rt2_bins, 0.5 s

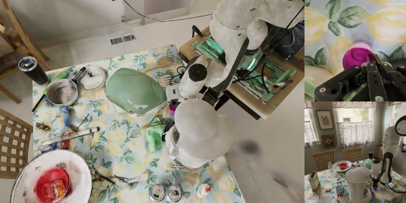R 429 -15 50, 6 -8 -99, -20 98 -9, 5. Camera 808 215 962, -30 -34 -89, -76 65 1

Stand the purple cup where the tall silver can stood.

0 128 128 128 128 128 128 181
